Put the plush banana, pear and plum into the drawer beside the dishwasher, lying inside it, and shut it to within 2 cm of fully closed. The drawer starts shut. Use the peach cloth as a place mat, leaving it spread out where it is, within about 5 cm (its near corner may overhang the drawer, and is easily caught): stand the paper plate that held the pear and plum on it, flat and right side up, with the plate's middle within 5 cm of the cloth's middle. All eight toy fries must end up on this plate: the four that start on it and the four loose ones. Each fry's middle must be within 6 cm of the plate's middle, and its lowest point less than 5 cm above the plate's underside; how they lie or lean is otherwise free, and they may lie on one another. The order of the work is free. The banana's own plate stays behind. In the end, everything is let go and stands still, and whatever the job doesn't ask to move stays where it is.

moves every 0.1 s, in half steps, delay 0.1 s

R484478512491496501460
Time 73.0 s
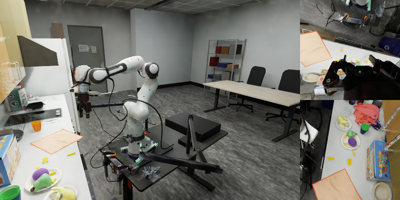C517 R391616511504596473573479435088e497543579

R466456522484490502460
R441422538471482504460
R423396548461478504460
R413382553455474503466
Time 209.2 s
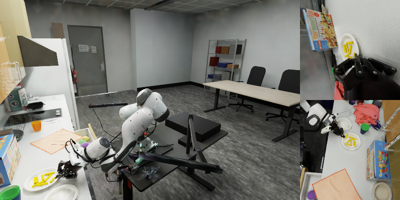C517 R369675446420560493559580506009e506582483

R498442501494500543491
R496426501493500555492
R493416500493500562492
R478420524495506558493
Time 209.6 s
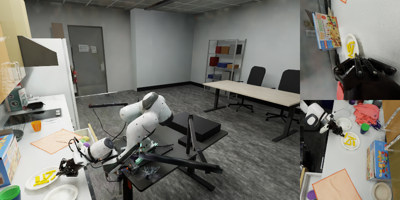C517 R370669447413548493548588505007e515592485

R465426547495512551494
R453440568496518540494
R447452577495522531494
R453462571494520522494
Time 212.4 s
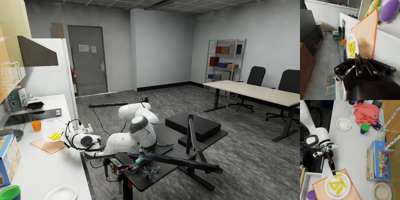C517 R336662530424529559525596485006e491619470

R459496529501506512495e451518493
R464494521500502510495
R469492508498500511495
R471494501497498510495
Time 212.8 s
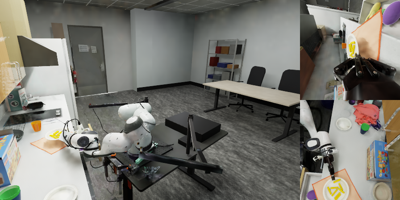C517 R333663537427528563523596485006e484619469

R473496497497496510495
R474498499497496510495
R474500501496496508495
R474504504496496508495
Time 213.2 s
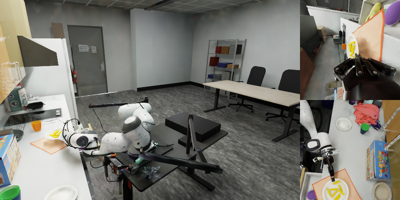C517 R332663539428528564523596484006e482619469

R474506501496494508495
R478506496497494507495
R480504492497494507495
R482502488497496507495
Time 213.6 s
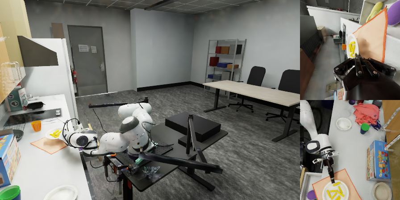C517 R331664541428527564523596484006e479619468

R483500487496496508495
R483500487496496508495e490504500
R485500489496496508495
R486498491496496505495
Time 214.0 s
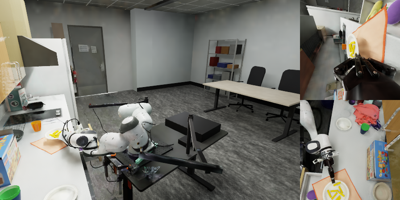C517 R330665540427527563522596484006e479619468

R489496495
R493496497
R496496498
hold
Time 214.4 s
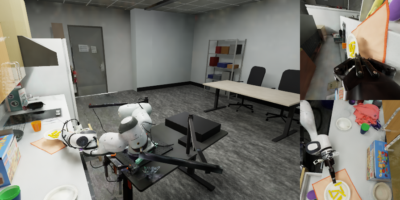C517 R328665540426526562520596483006e477619468

hold
hold
hold
hold
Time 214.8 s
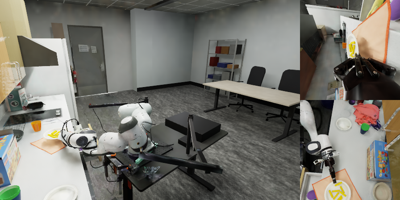C517 R328664539426526561520596483006e477619468

hold
R503498500496500495495
R503492500493500490495
R504488502488500484495
R505486504485500479495
R505488504482500476495
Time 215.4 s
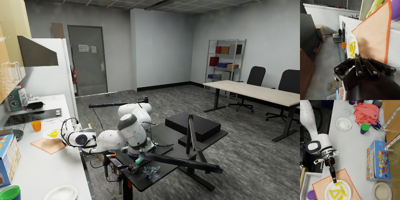C517 R328662539427531561523595480006e475611469

R507490503480500475495
R509494499479500474495
R510496497480498472495
R511498495482498476495
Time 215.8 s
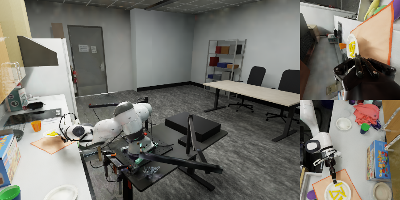C517 R327659540431542558532591472006e470595471

R513502493484498477495
R513508493489498481495
R513512493494498485495
R511512492497498490495
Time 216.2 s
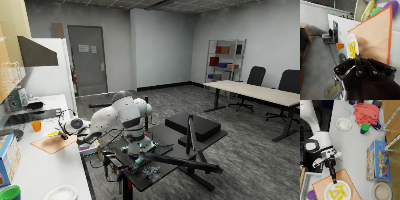C517 R327657540433551555538586466006e467583475

R511512495500498493495
R509510496504500495495
R508508497504500495495
R506508495
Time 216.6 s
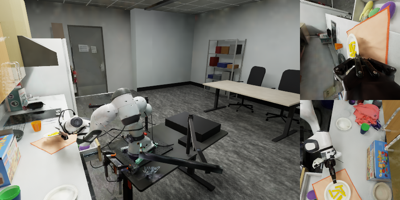C517 R328658540435553554540585465006e467580476

R504506492
R503504490
R501500494
hold
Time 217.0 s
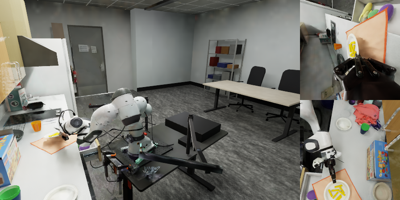C517 R329659539435554554542584466006e467580476

hold
R497496502
R497496502
R497496502
R497496502
R497496502
R497496502
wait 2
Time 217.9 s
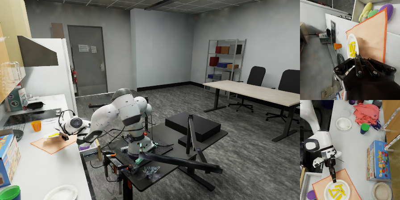C517 R329659539435553554541584466006e468581476

hold
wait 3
R500508500502500503495
R500516500506500508495
R500526500508500511495
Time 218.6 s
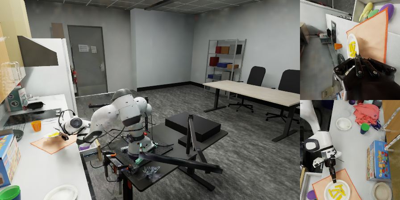C517 R329659539435553555541585466006e468582475

R499534498512498516495
R497534500514498519495
R496532501515498521495
R494528502515498521495
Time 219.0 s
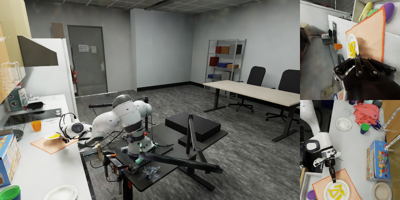C517 R329664539433548557537588469006e469591472

R494526499515496521495
R494516499513496518495
R496514498505496511495
R498512497502496506495
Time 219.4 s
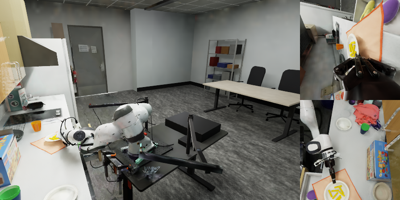C517 R329668540430539560531592476006e471604469

R499510496
R501512494492498499495
R501514494488498494495
R504518495485498489495
R504520495481498484495
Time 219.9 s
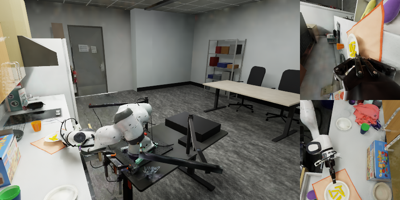C517 R329669540430539560531592476006e470605469

R503522493480498482495
R504522492479496481495
R503520490479496481495
R506526488480496480495
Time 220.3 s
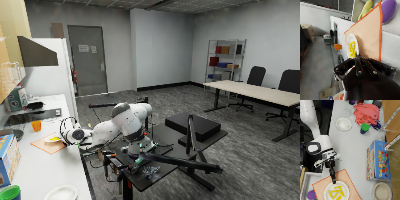C517 R328669540433545559534589471006e467599470

R508528487483496483495
R511530487487496485495
R511530487489496488494
R511528487492496489494
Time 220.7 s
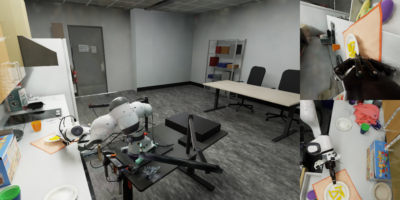C517 R328669540434550557538587467007e464592472

R511528487493496490494
R511528487493496490494
R511524487491496491494
R509520489491498494494
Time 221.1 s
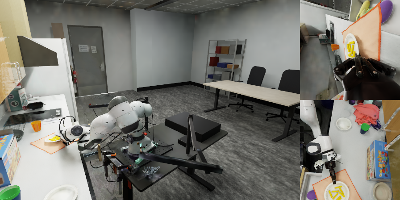C517 R328671540435552556540586468007e463590472

R509512491493498497493
R507506493
R505504496
R504502499
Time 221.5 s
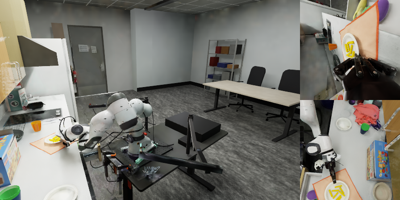C517 R329673538436555553542583465008e462586474

hold
R501498504
R501496504
R501496504
R501496504
R501496504
R501496504
R501496504
R499496506503502500518
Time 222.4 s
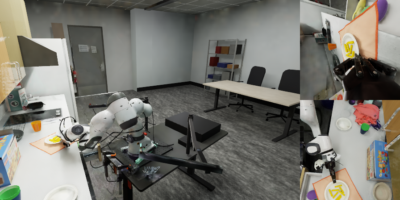C517 R329673538436555553543583465008e462586474

R498496504501502502518
R498496504501502502518
R494492502501502502511
R494492502
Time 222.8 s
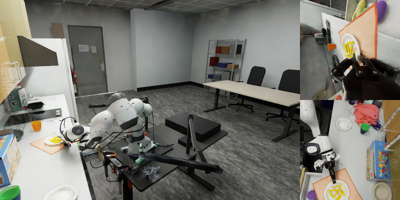C517 R330674539436555553543583465026e462586474

R494492499
R494492499
R493494497
R493494497
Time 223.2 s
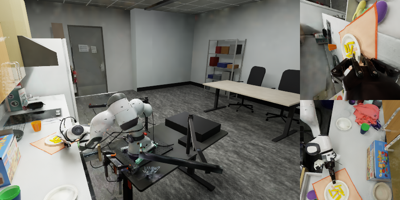C517 R330673539436555554543584465026e462587474

R496496498
hold
hold
R513498488
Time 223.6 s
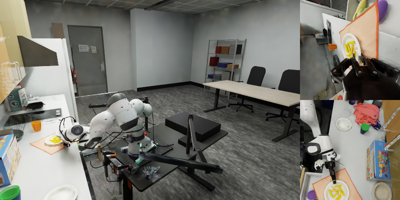C517 R329673539436555554542584465026e463587474

R530494476
R529474469495500494500
R529454469492500489500
R518434477484502482500
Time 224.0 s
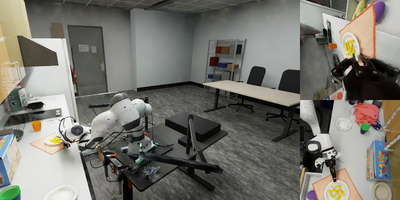C517 R331669535436555554542584465026e467585474

R510426483479500474500
R504426485475500466500
R499428481472498461500
R496436478470498462500
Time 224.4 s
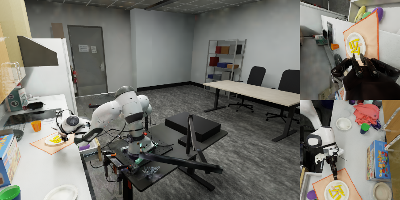C517 R331657533442561554546579460026e471576478

R494442475473496465500
R498468480479494474500
R500490483486492483500
R502506489492492489500
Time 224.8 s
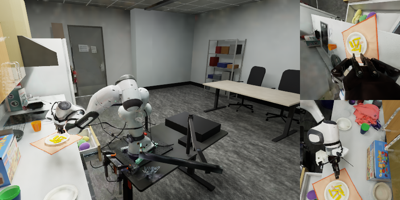C517 R330646531452575546556567450026e470562488

R504512492497494492500
R504510495498494494500
R501508494498494494500
R499508496496494495500
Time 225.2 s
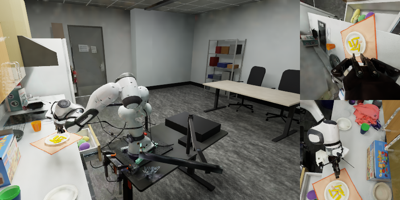C517 R330647531453576545557565450026e470560490

R500508497498496497500
R499506498
R498504501
R498502504
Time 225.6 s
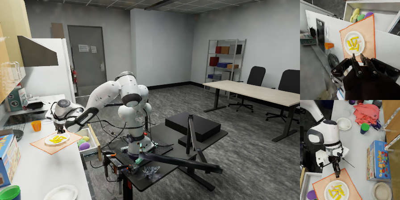C517 R331648530454577543560563451026e469558491

R496500505
R496500505
R496498505
R495498504
R495498504
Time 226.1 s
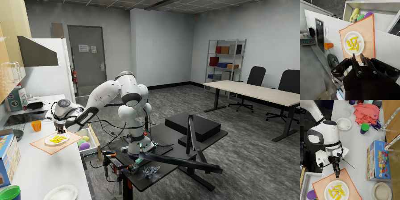C517 R331648530454578543560563450026e469557492

R497498502
hold
hold
hold
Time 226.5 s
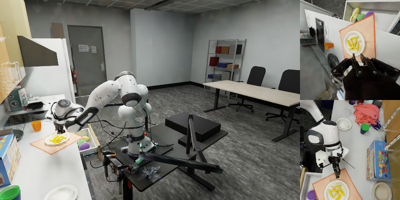C517 R330648530453577543560563451026e469557492

R496490498498502501500e500498503
R487468492490504500500e498482518
R473430483478508501500e493460545
R459388480463514500500e486432579
R452352488447520494500e479406621
R451326511431524490500e469388665
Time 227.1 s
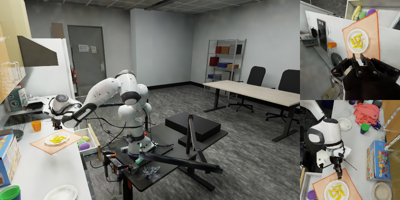C517 R325638530452578540555562445026e468554496

R456318552423528486500e457382704
R463328603416532482500e444390737
R476358655412536474500e432410761
R491404699412538470500e421438774
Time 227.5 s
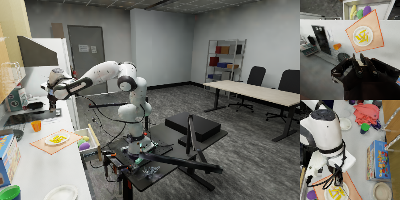C517 R319608544459588523544542421026e464542516

R507454729415540465500e415472776
R525504741422540460500e412504768
R541552734428540455500e408534746
R550580713437538454500e411556719
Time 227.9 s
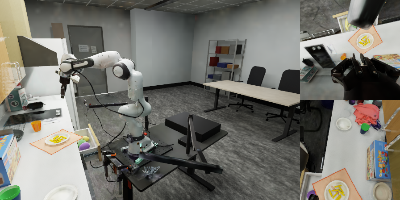C517 R324599586475597497527504404026e455536550

R557588686448534456500e418568684
R556584647458528459500e428572646
R546566602469522463500e440564608
R527538555480514472500e453548568
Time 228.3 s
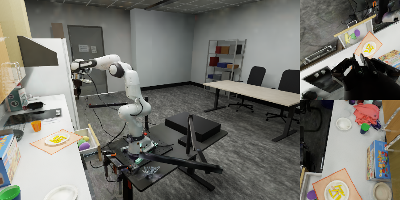C517 R336615619493596474507475403026e446543577

R507506513490508483500e467530533
R495484489496502491500
R492474479500500493500
R496472478500500493500
